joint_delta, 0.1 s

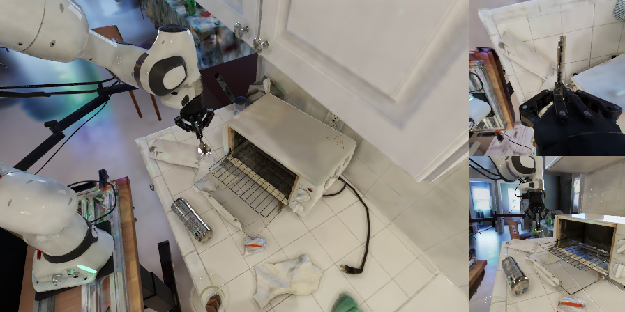R joints 54 -6 -27 -142 -10 136 126, 424 197 146, 4 -7 -100, 100 -4 4, 10. Camera 327 -380 755, 23 57 -79, 93 -37 0

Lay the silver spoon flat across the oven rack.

R475447478458460505431491
